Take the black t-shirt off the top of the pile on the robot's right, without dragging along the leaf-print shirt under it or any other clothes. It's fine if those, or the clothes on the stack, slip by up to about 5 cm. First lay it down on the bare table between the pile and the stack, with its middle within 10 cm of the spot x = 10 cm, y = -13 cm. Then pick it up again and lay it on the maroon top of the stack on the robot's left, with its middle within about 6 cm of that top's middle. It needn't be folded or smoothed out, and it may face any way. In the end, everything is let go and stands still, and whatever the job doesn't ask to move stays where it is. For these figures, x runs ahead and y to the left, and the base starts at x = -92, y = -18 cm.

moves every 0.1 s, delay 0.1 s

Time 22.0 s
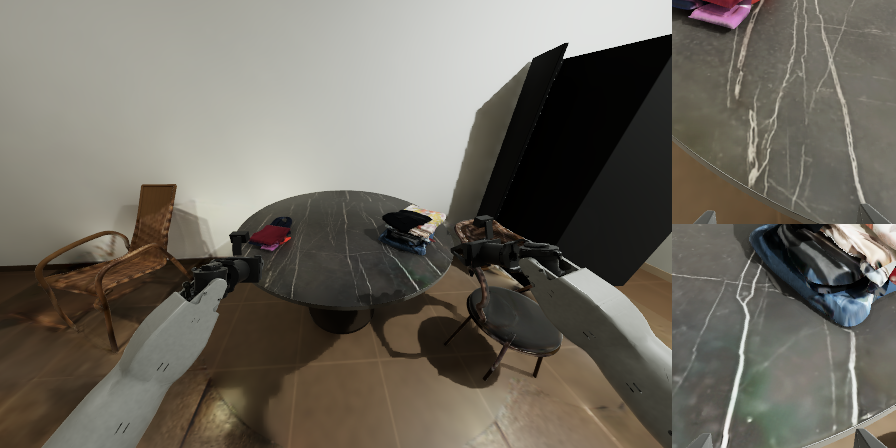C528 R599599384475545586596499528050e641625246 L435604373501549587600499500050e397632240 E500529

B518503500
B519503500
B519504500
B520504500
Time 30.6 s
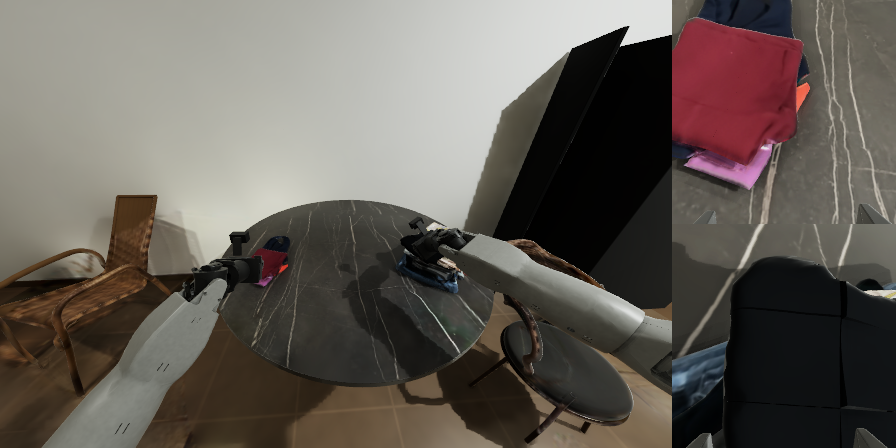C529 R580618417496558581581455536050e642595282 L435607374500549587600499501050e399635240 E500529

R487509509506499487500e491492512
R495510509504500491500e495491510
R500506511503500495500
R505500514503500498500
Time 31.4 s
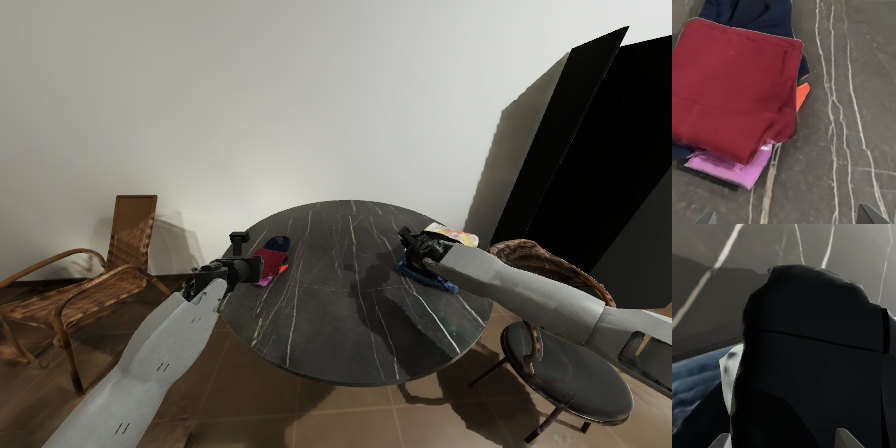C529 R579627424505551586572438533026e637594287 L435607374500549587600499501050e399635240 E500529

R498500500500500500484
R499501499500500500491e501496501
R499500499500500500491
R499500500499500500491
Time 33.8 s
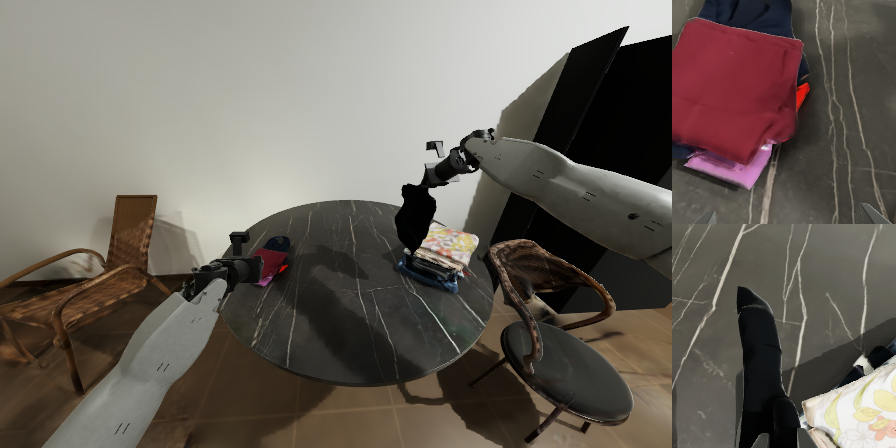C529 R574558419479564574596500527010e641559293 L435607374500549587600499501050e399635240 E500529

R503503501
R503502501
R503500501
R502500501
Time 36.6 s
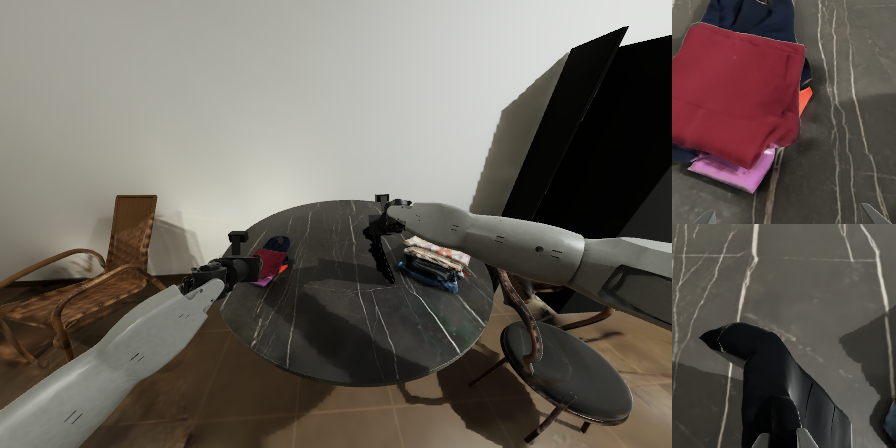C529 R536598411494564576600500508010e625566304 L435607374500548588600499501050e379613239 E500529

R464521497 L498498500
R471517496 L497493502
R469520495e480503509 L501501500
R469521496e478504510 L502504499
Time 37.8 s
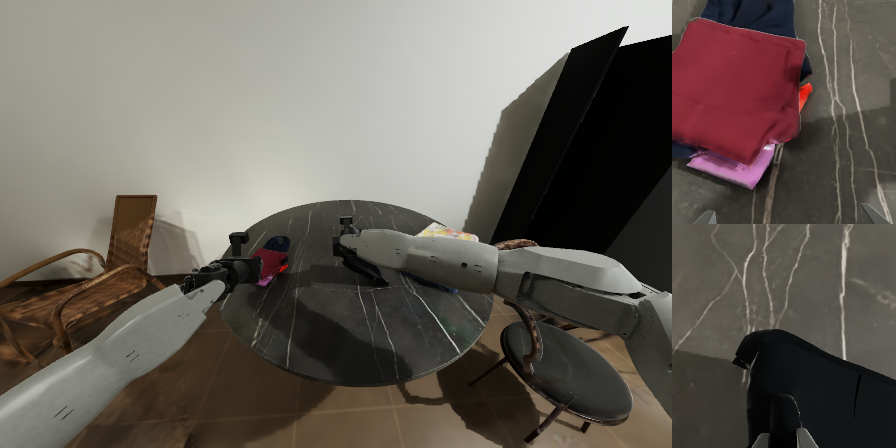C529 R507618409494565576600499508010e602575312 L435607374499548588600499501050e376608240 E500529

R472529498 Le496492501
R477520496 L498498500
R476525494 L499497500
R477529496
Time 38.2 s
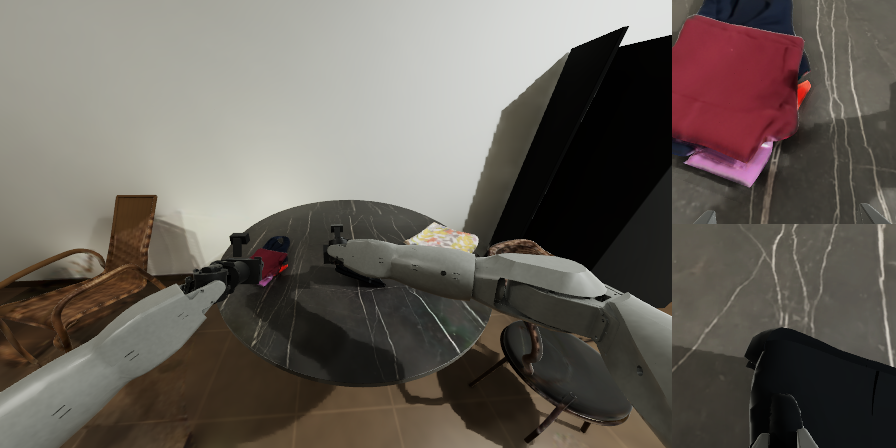C529 R499626409495564577600499507010e595579313 L435607373500549587600499501050e375606240 E500529

R478532497
R477536495
R476539493e477529495
R481531495e481526495
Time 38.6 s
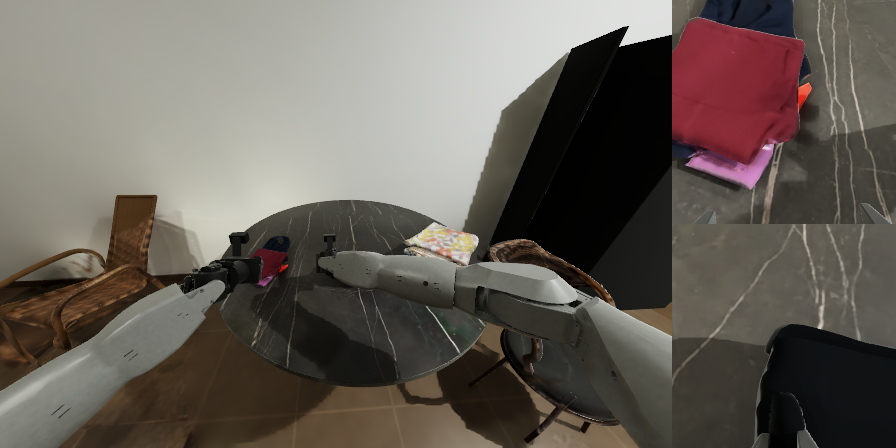C529 R492636409495563577600499507010e588585313 L435607374500548588600499501050e375606240 E500529

R483534493
R484535494 Le497494501
R489521497499500500535 Le497494501
R491509496499499501535e493510497 L498499501
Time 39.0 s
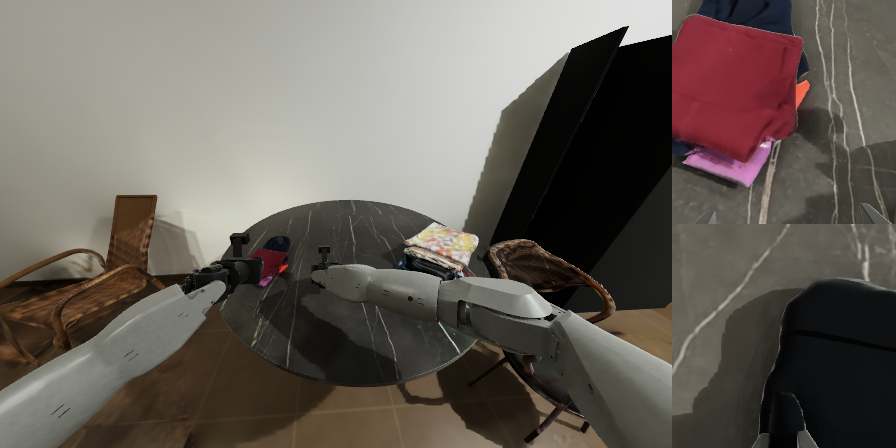C529 R488647409496564577600499507013e582592311 L436608373500549587600499501050e374605240 E500529

R495504497499499501528e498507497 L499498501
R497505497499499500508
R498506496
R497506495
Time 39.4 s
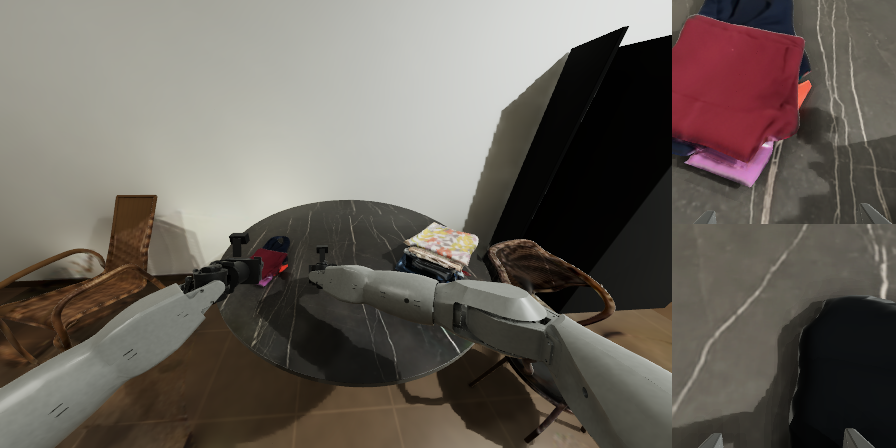C529 R486647409494564577600501507042e580594311 L435608373500549587600499501050e374604240 E500529

R498503497
R499488495
R500472493
R500462492
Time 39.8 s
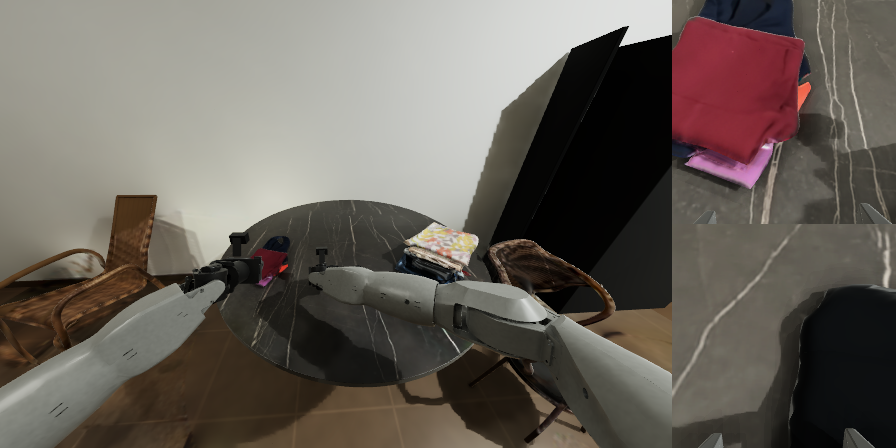C529 R486647406495565576600500508042e581593311 L435607374500549587600499501050e374604240 E500529

R511458497502499500500
R521461498
R526472498501500500500
R532477501502500500500e533484498
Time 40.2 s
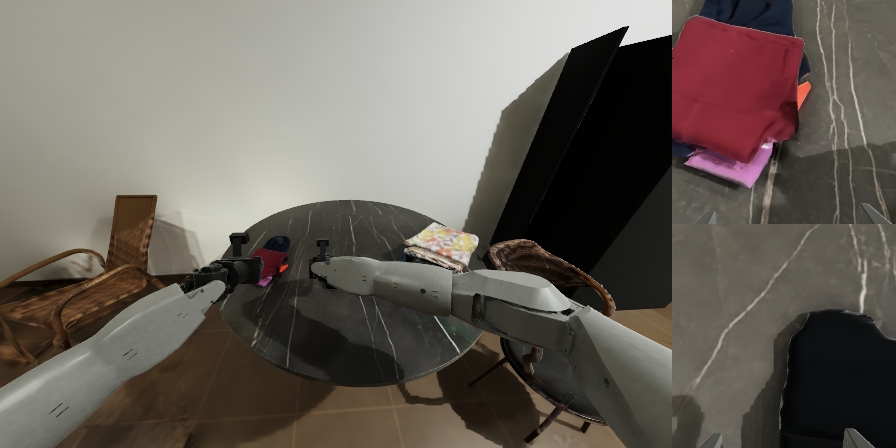C529 R489635403493565575599500510042e588587312 L435607373500549587600499501050e374604240 E500529

R534477501503499501500
R539485497
R530492498500499499500
R529491499 L511506503498500500500
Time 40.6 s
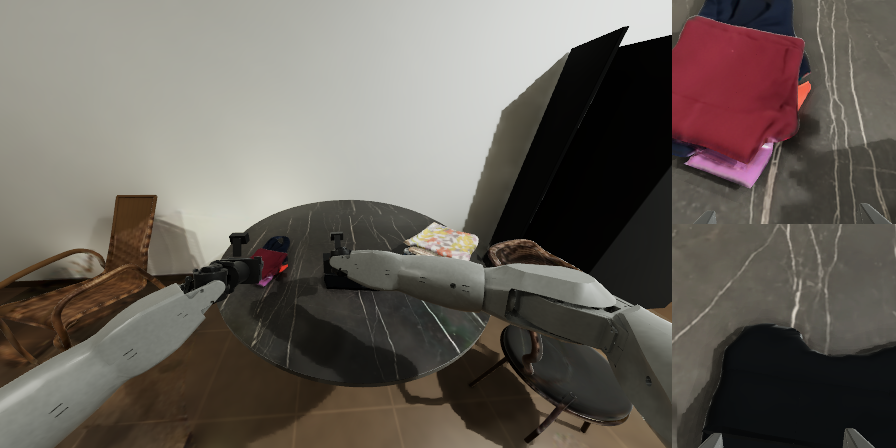C529 R501629403492564577599500510042e601583311 L435607373500549587600499501050e374605240 E500529

R530486498501498500500 L522512507497500500500
R534483496502497501500 L531515510496500500500
R530486500 L526511507
R533487501501500499500 L524509508498501499500e514511516
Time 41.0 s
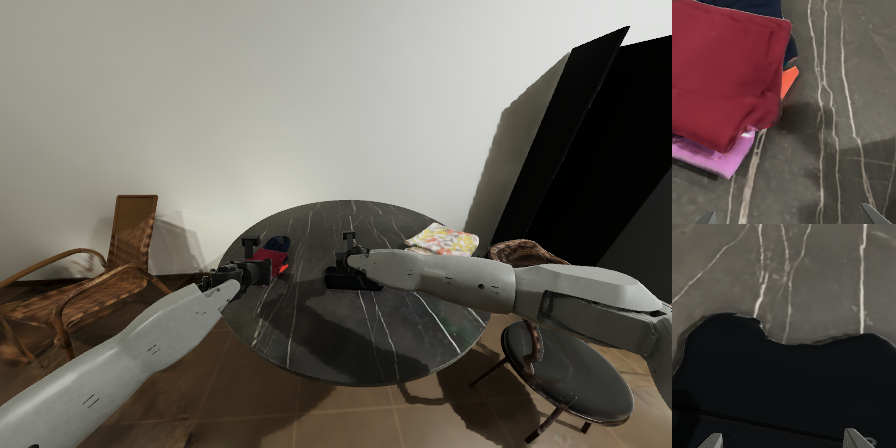C529 R511626400489564576599501514042e612580307 L443612375499553585600500501050e379610245 E500529

R534487499501499499500 L524510508498500499500e515510517
R535484496502497500500 L527511511498500500500
R528486498e525498487 L524508508
R531484500e524497486 L526511507497501499500
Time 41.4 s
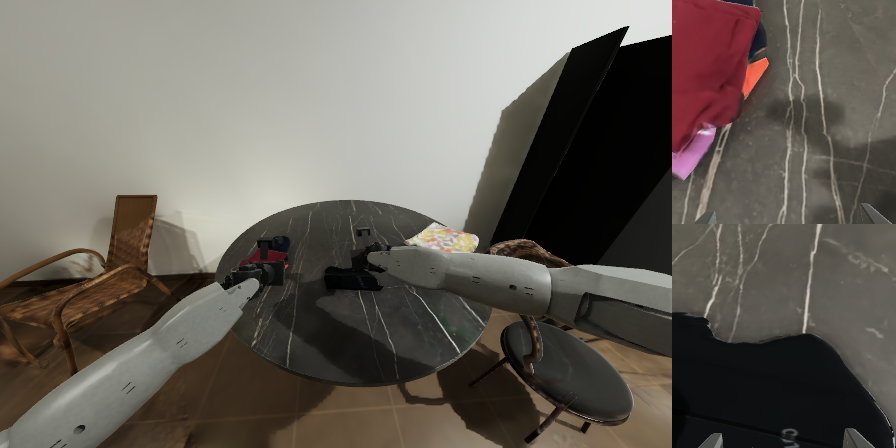C529 R523622400487563577599500517042e623578303 L451617379499555584600499501050e385614252 E500529

R530480498501499501500 L527514508496500500500
R530480495501497500500 L530514511496500500500
R528472496502498500500 L537516510497501499500e523509522
R526463499503499500500 L536516510497501499500e523507522
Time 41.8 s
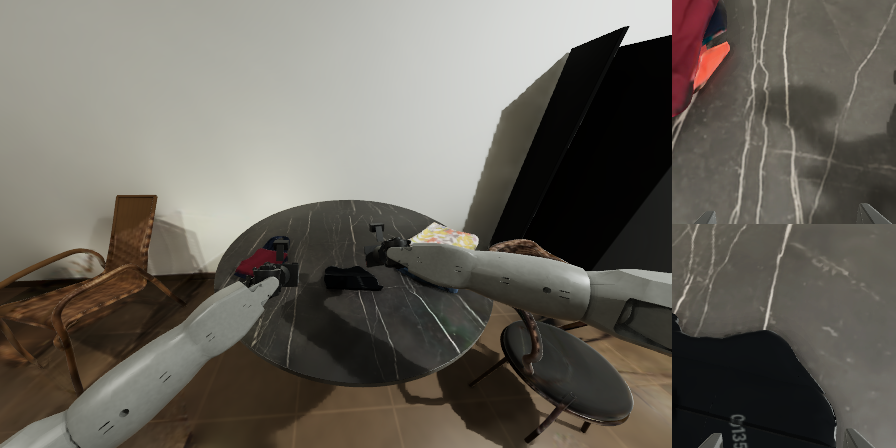C529 R531618398485563576598501519042e631576298 L458622382498558581600500502050e392619258 E500529

R518460500504498501500 L530512511497500499500
R509472499503498501500 L517505509
R507479499 L510501503
R504480498501499500500 L504501499e496492504
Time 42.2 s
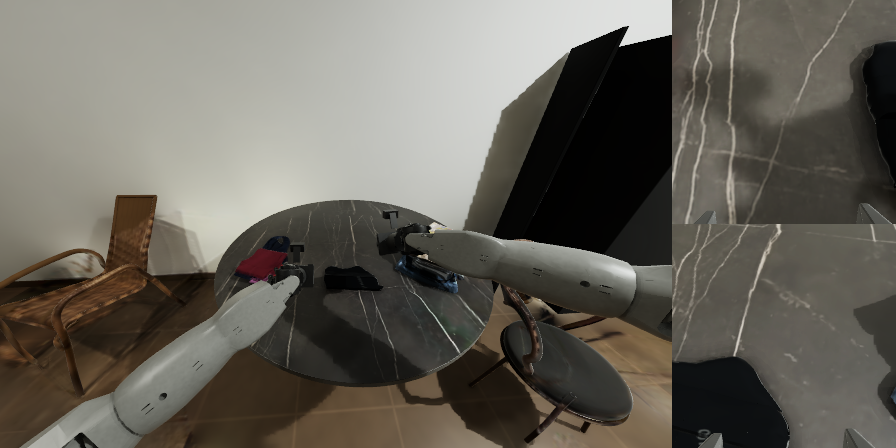C529 R541604399484559579598500520042e639571294 L470627385500561579600499501050e400622265 E500529

R503479497 Le492489504
R503480499502499500500 L498498501
R505481501 L497495503
R503486500 L499497501
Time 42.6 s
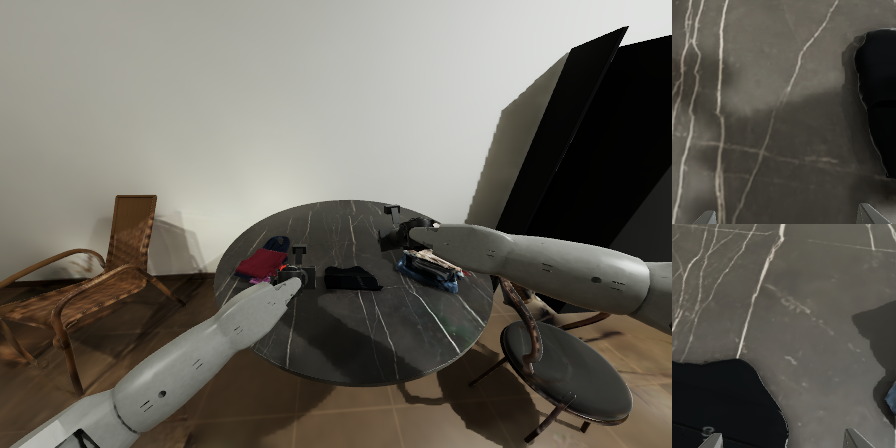C529 R541600398483559579598500522042e640569293 L471628385500562578600499501050e399620265 E500529

R501488499501499500500 Le494490503
R501488499 Le493489504
R502488499e504489498 Le492487504
R502487500501499500500e504488498 L497497501
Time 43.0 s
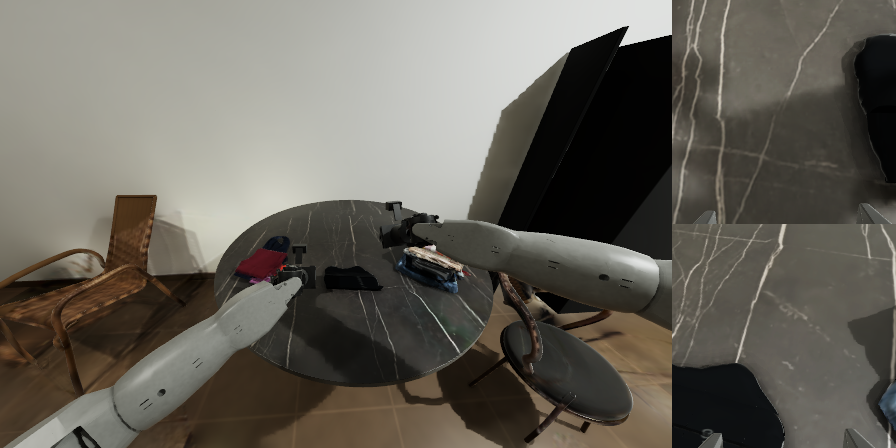C529 R542597398482559579597500523042e641567293 L471629384500562578600499501050e398619266 E500529

R501487500 L497495502
R501491500
R500495500 L501503499
R500496500
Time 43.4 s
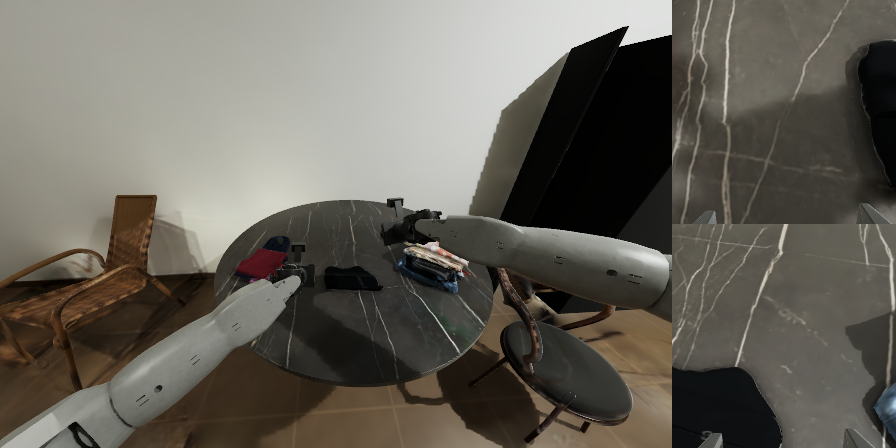C529 R543594397481558579597500523042e641565292 L470627385499561579600500501050e397617266 E500529

R499496500
R500497500
R500498500
hold
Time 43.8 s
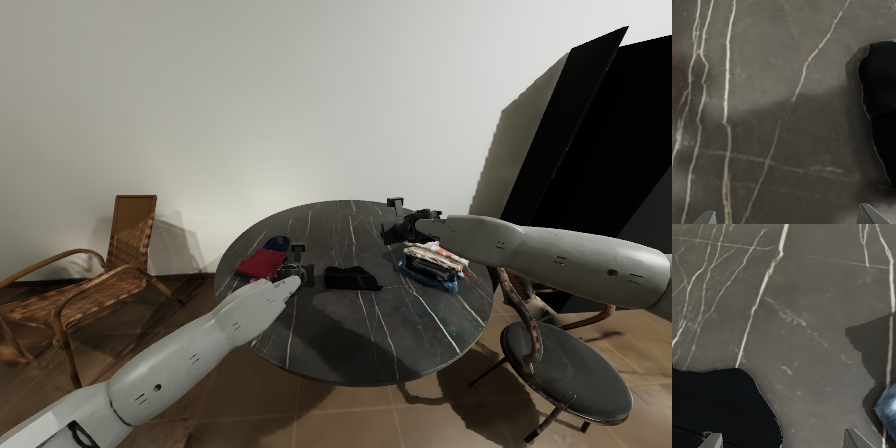C529 R542594397481558579597499523042e641564292 L470627385499561579600500501050e397616267 E500529

hold
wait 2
L506506507498501492500
L512512515497502485500
L512515520496501482500
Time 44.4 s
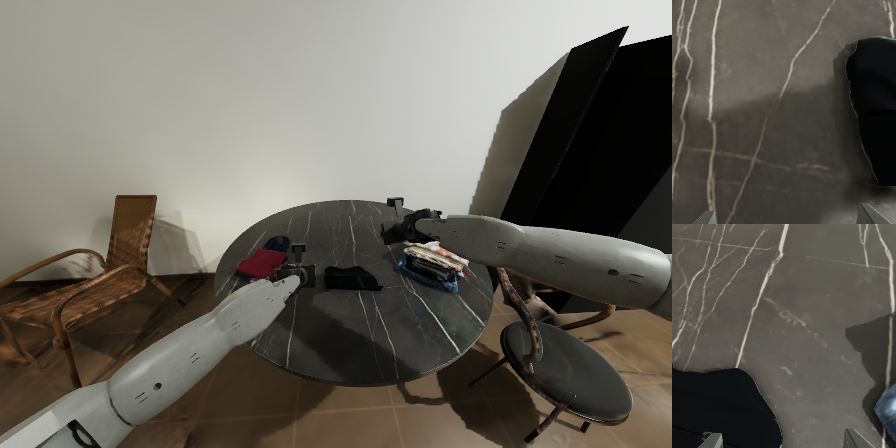C529 R543594397481558579597499523042e642564292 L472628387505562578600493500050e397617267 E500529

L515516519496502481500
L518519517495503480506
L515519518495502481506
L514518519495501482507
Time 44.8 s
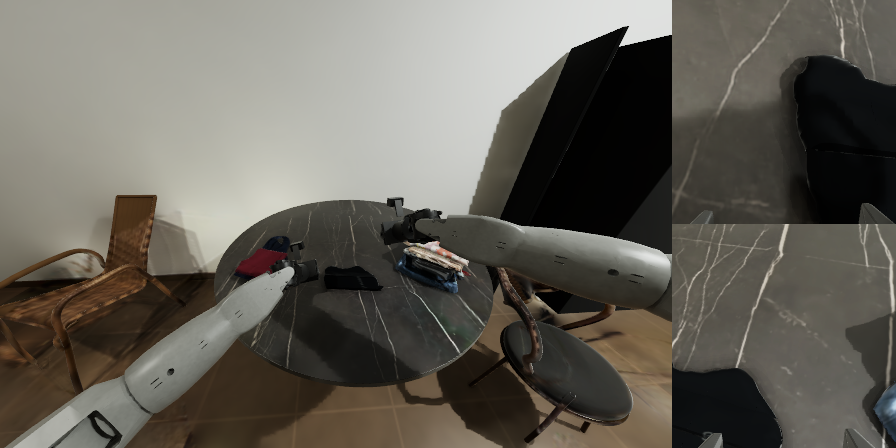C529 R543594397481558579597499523042e642564292 L477633395524562575594467497053e401619268 E500529

L515517519495502481500
L516517517496502483500
L515518516496501486500
L515517513497501490500
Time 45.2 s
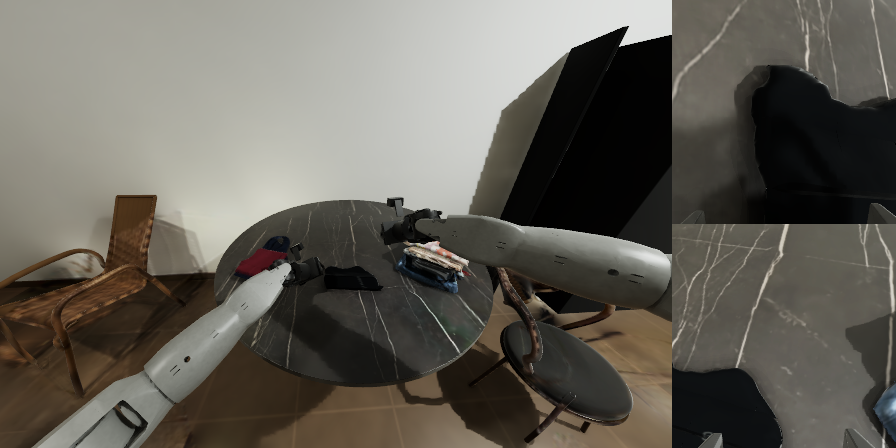C529 R543594397481558579597499523042e642564292 L482639402540558571584445498057e407623270 E500529

L516516511499501493500
L514514509
L514514508
L510510504499500500460
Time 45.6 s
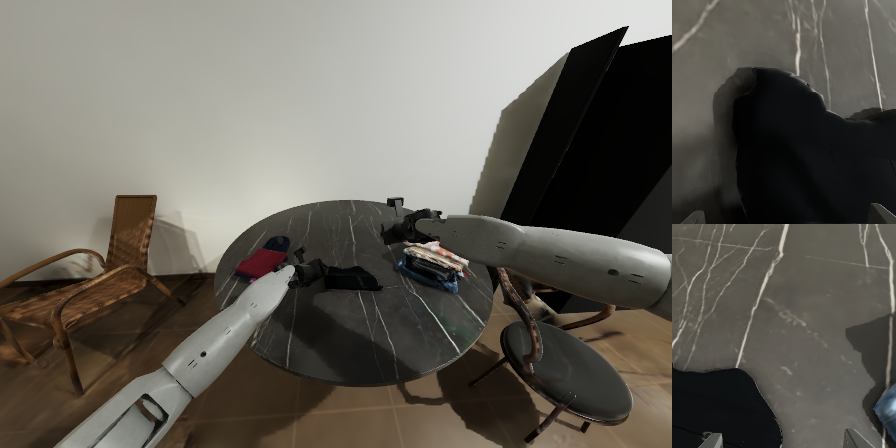C529 R543594397481558579597499523042e642564292 L486645407546556570578438498057e412625272 E500529

L507503501500500500460
L503498500500500500460
L501497501500500500477
L501497501500500500488
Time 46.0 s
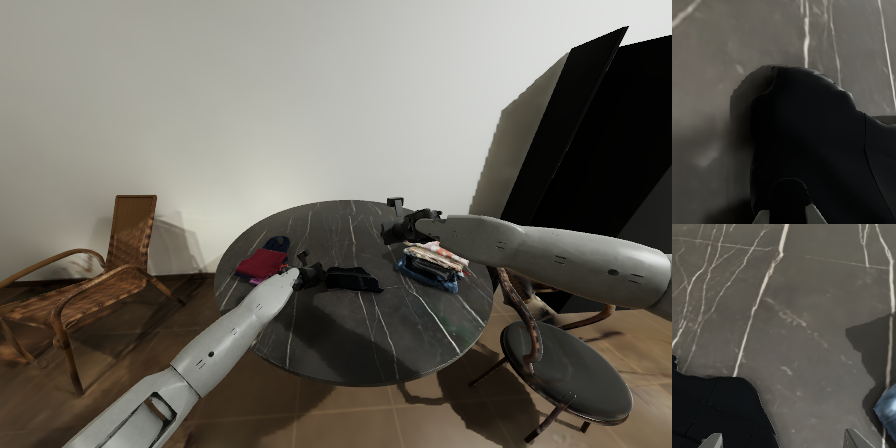C529 R543594397481558579597499523042e642564292 L488648407545556569579438499011e414626273 E500529

L501498501500500500491
L501499500500500500491
L500499500500500500491
L501483500500500501491
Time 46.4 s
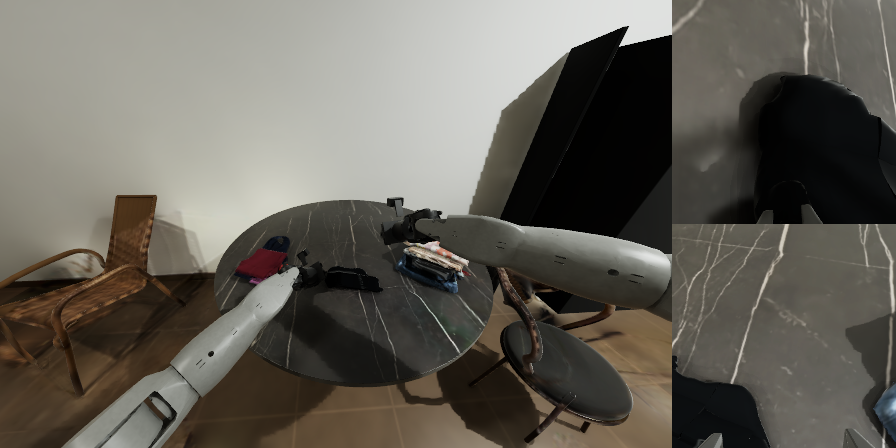C529 R543594397481558579597499523042e642564292 L488648407545556569579438499010e414626273 E500529

L502467500500501502491
L503454502502502506491e503492511
L502448504503501509491e503488514
L501450504503501513491
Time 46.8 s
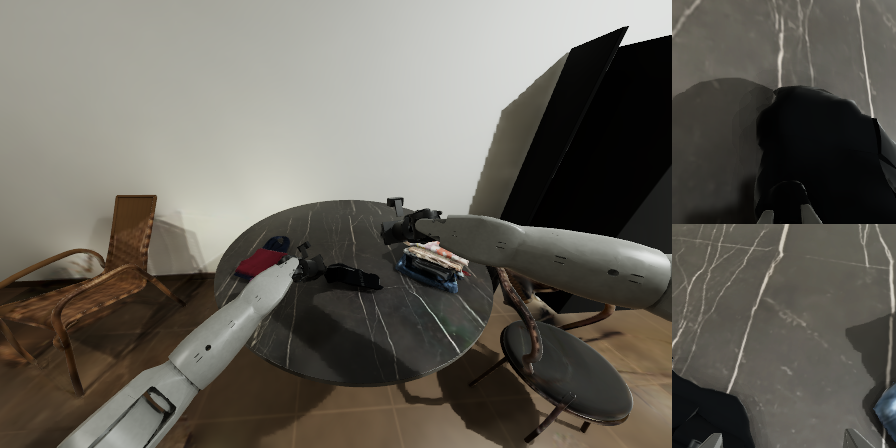C529 R543594397481558579597499523042e642564292 L487638407541560568583445499010e414624276 E500529

L506452501503503515491
L505452502503503517491
L502451503503503517491
L501450504503503517491e494459526
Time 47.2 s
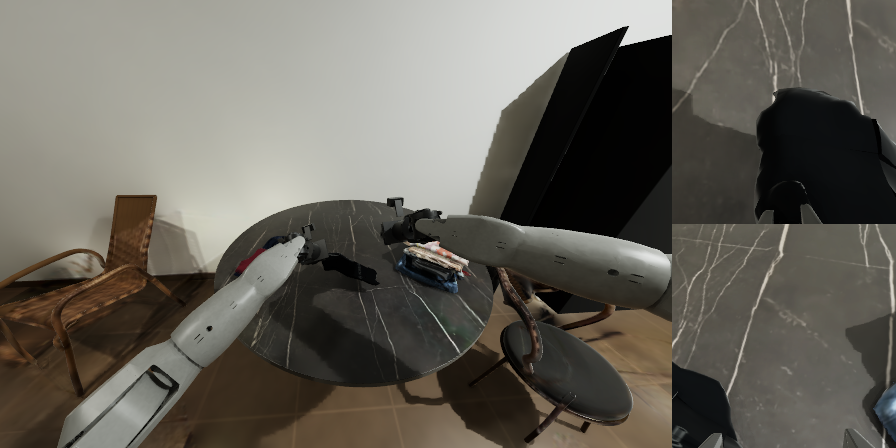C529 R543594397481558579597499523042e642564292 L487622407527568568594466496010e415616283 E500529

L502450504503503517491e493454526
L498448504502503518491e493452525
L490443506503502519491e487438525
L484438509504502515491e479429521
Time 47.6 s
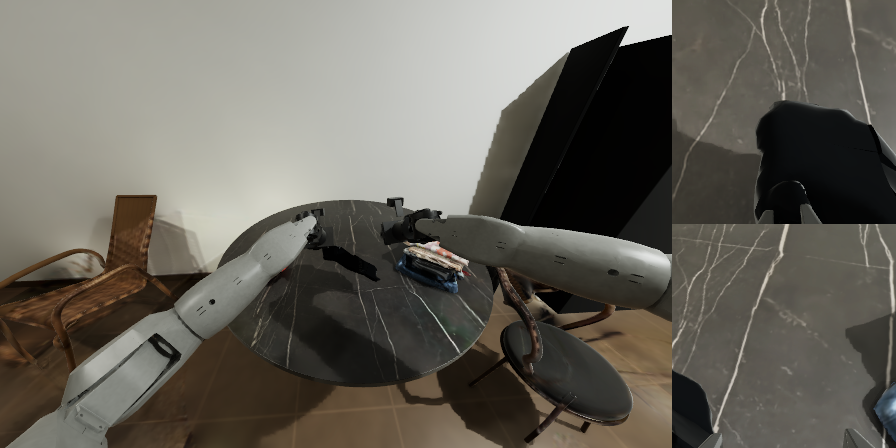C529 R543594397481558579597499523042e642564292 L489608408516572568599486491009e413603292 E500529

L477437511503502513491e478430516
L466434513502502510491e477434510
L457428517502502506491e477437505
L463441515502501503492e479448502
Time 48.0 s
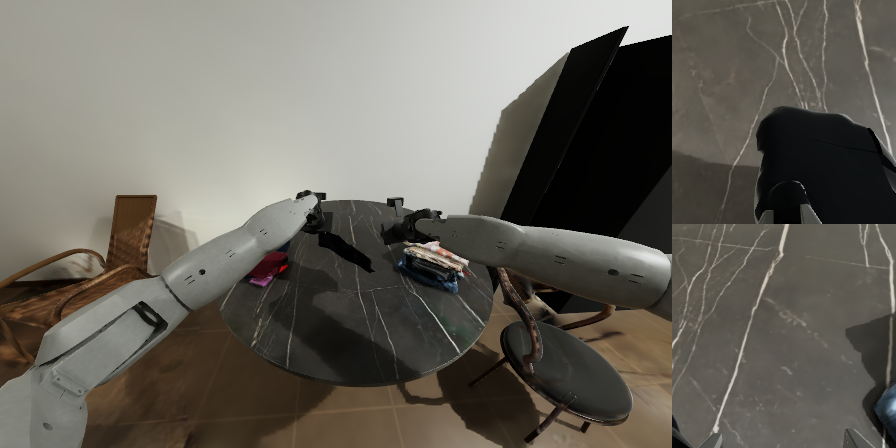C529 R543594397481558579597499523042e642564292 L485594410510572568599498487009e409586296 E500529

L462441515502501501492e481452499
L463444514502502501492
L475464509
L488486504
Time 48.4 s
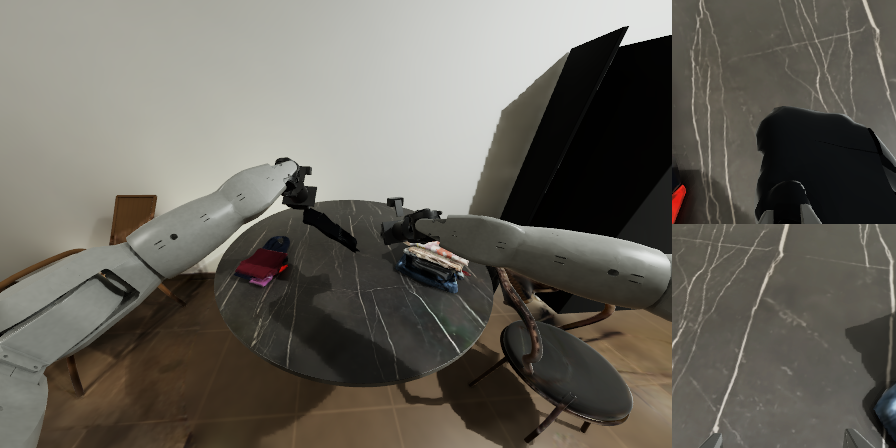C529 R543594397481558579597499523042e642564292 L472574415511572569599500484009e403571297 E500529

hold
L501506499
L501504499
L501501499
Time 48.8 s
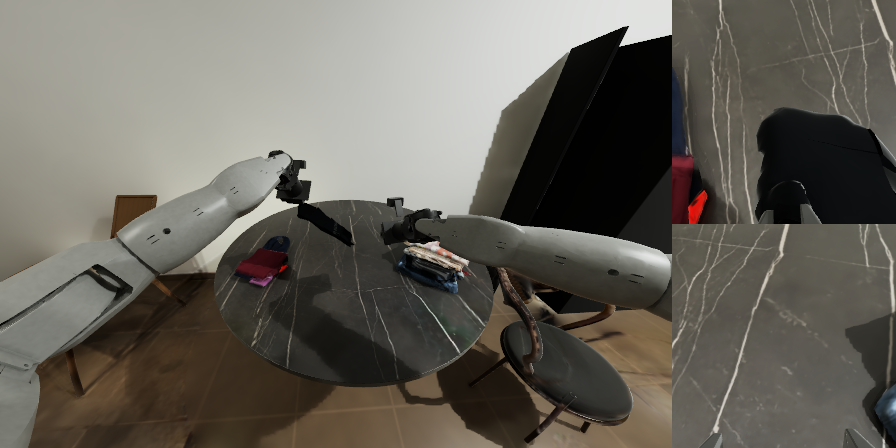C529 R543594397481558579597499523042e642564292 L469572416510571570599501485009e402569296 E500529

hold
hold
L488507502
L475515504
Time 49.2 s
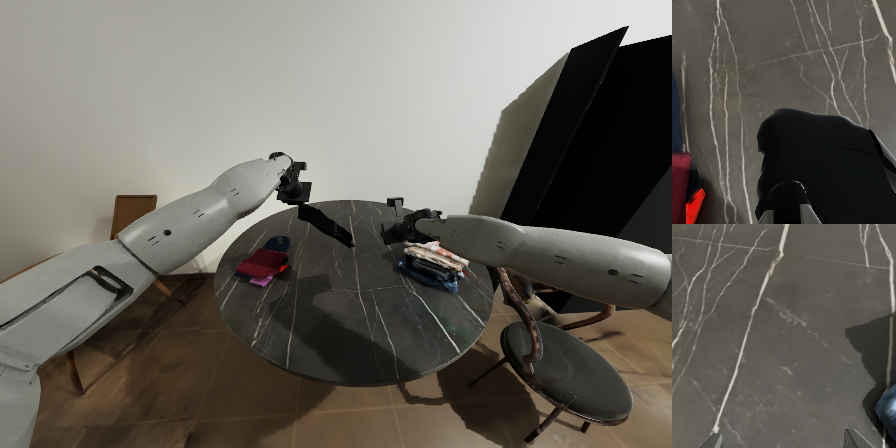C529 R543594397481558579597499523042e642564292 L470573415511571569599500484009e402569296 E500529

L463522506500498500492
L467519504499497500492e481488487
L469518504e481483487
L468511505
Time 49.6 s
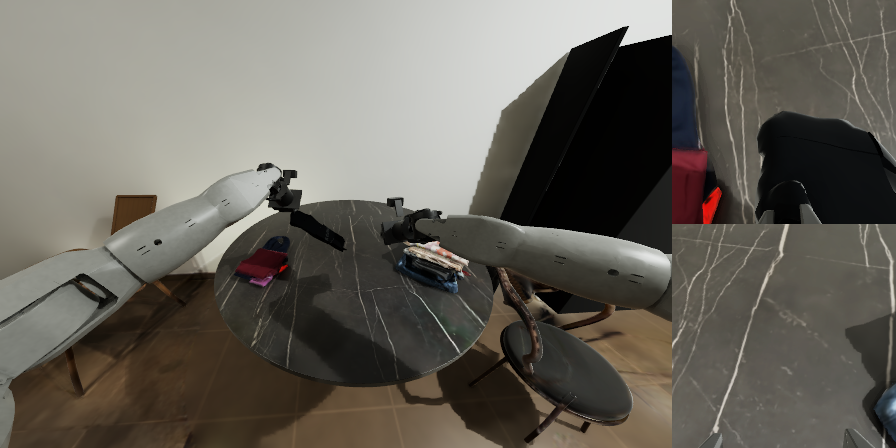C529 R543594397481558579597499523042e642564292 L461582416511572568599499485009e397570292 E500529

L463500508503499499492
L470501506
L469511505e488488490
L469516505e488486490
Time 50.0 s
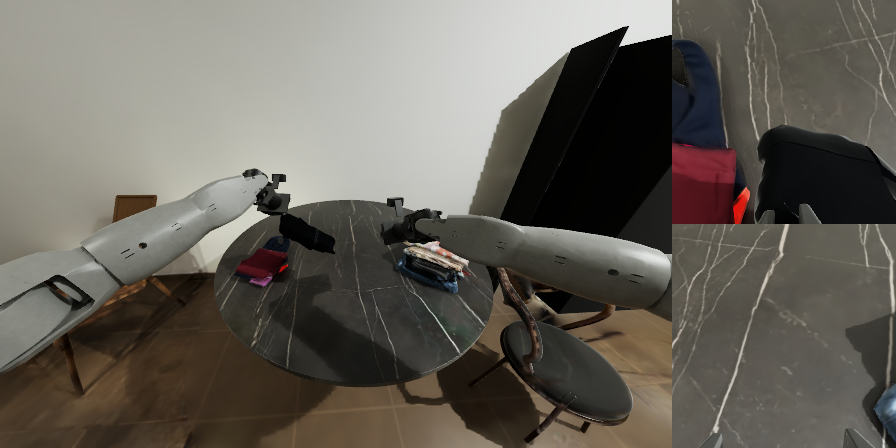C529 R543594397481558579597499523042e642564292 L451584418512571570599498484009e392567288 E500529

L462514506
L470499507
L467501507502497501492
L468510505e492492492
